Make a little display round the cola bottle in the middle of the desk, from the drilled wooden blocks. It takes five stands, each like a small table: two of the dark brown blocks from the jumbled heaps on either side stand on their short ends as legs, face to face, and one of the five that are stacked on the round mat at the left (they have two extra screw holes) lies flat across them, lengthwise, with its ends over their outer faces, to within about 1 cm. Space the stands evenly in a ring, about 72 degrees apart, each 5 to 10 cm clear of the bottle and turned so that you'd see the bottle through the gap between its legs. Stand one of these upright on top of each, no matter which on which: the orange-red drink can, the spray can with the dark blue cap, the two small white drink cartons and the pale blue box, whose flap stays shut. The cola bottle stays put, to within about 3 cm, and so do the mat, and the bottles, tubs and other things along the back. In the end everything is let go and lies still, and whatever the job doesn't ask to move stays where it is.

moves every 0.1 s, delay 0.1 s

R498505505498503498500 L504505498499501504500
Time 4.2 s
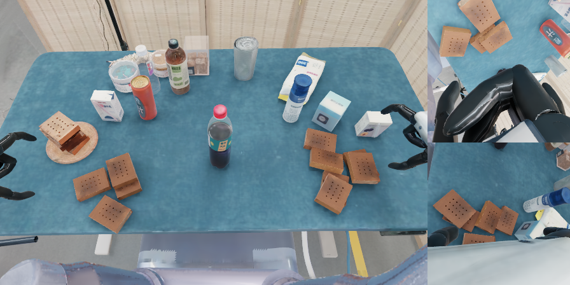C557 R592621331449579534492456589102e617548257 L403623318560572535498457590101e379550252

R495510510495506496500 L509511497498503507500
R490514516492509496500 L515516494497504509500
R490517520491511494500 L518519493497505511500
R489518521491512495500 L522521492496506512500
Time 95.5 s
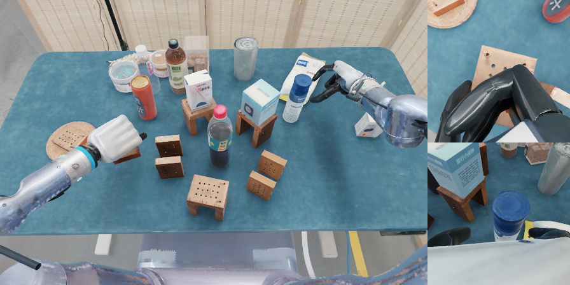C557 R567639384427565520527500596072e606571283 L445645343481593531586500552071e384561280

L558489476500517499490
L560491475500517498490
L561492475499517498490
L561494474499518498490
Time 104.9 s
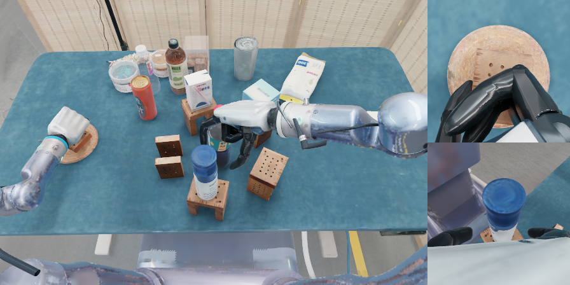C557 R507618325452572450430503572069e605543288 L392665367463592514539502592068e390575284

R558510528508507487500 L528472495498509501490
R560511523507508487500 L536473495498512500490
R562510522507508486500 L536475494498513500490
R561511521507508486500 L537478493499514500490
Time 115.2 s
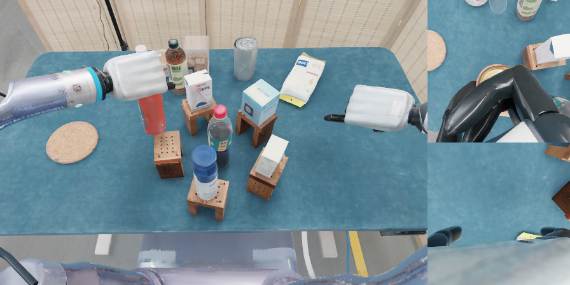C557 R580625347507596527404500528095e610539277 L462608355488589544598503520056e388534282

R513515502 L511502472506511498490
R507517501 L508511484504506498490
R502512499 L505509493
R501504499 L504500498
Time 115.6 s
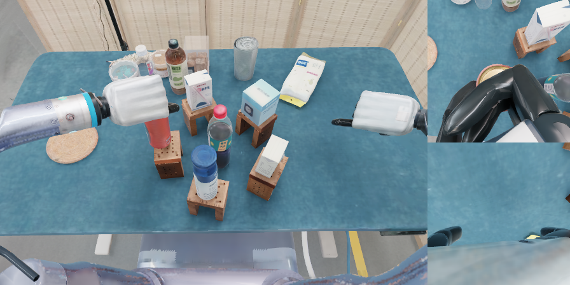C557 R584631347508596526404501527095e611545278 L465612346494587548599502510056e387535280

L502495501
L502496501
L502496501
L501497501
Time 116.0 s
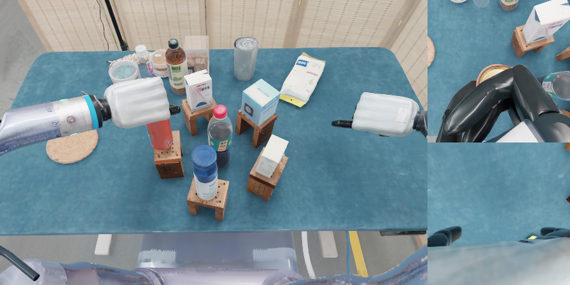C557 R584631347508596526404500527095e611545278 L466611346494587549600501510056e386536280

L501498501
hold
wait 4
L501504499
L501508498
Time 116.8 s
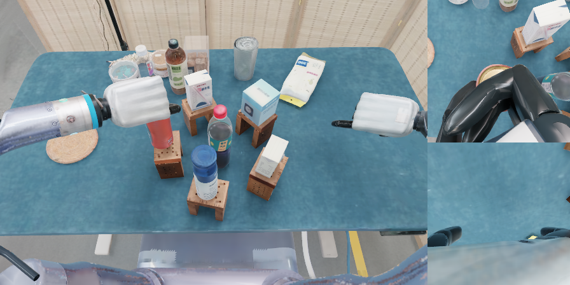C557 R584631347508596526404500527095e611545278 L466611347495586550600501509056e386537280

L500511498
L499511499
L499509499
L499508498
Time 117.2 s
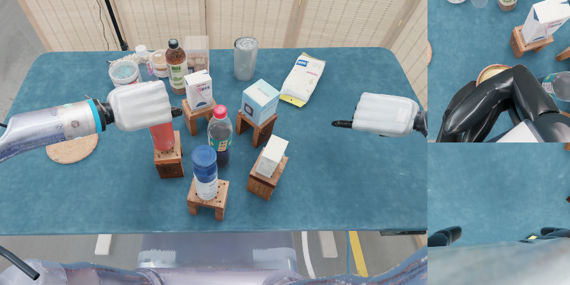C557 R584631347508596526404500527095e611545278 L466614346495586550600500509056e386540281

L499506499499500501532
L499504499499500501532
L500502499500500500521
L499503499499499500505
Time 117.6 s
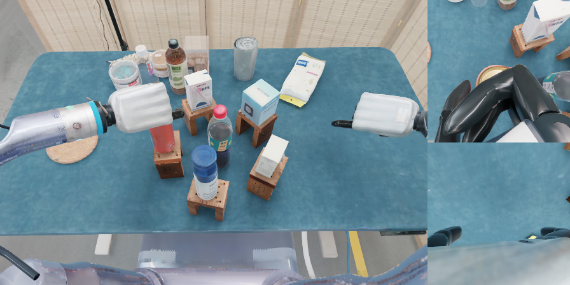C557 R584631347508596526404500527096e611545278 L467614346495586551600500509077e386540281

L498504498
L498504498
L499503499
L499490499
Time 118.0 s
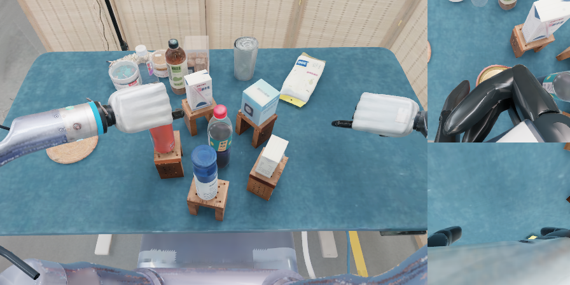C557 R584631347508596526404500527096e611545278 L466615346495586550600500510077e386540280

L498476500
L484468505
L469469508502500499500
L451485509503500501500
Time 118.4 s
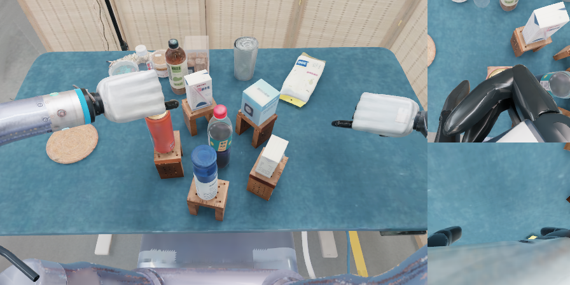C557 R584631347508596526404500527096e611545278 L460605347497588548599498511077e388531278

L443499507503501501500
L441517504501500502521
L447526502501501501521
L453535499500501501511
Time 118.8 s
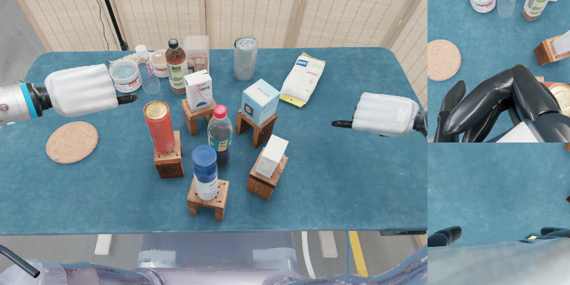C557 R584631347508596526404500527096e611545278 L437609350495586550599500510095e387531276

L456540499
L465539499
L472537498
L485531498
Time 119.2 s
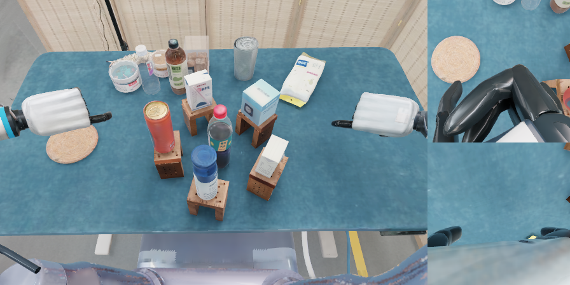C557 R584631347508596526404500527096e611545278 L422623350494586550599501510096e384543278

L493527498
L499514499
L500505499
hold
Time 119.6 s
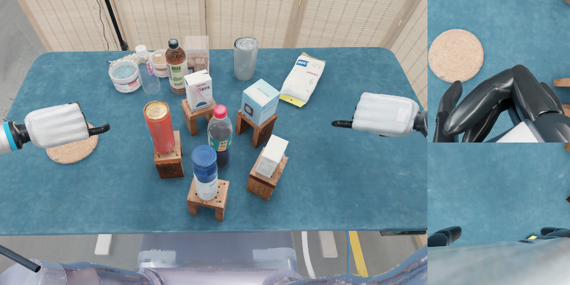C557 R584631347508596526404500527096e611545278 L419631349495587550600500510096e383553279

hold
hold
hold
hold
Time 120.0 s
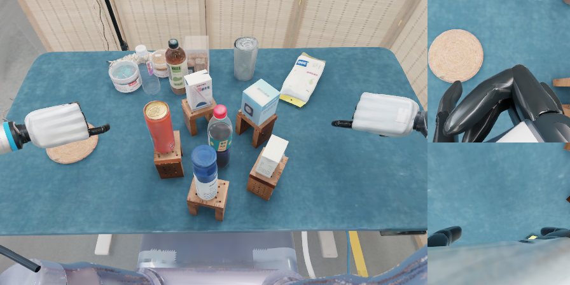C557 R584631347508596526404500527096e611545278 L419631349495587550600500510096e383553279

hold
hold
hold
hold
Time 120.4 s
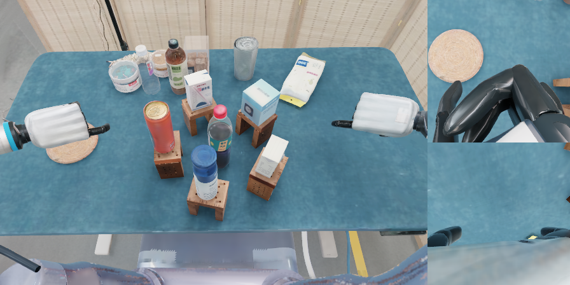C557 R584631347508596526404500527096e611545278 L419631349495587550600500510096e383553279

hold
hold
hold
hold
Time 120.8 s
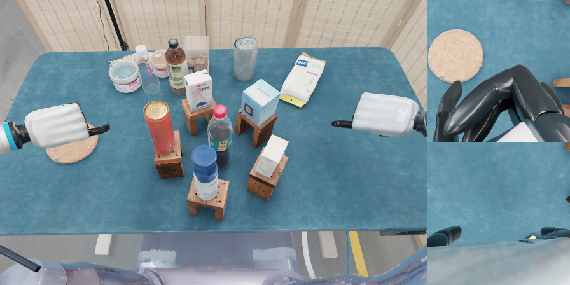C557 R584631347508596526404500527096e611545278 L419631349495587550600500510096e383553279

done
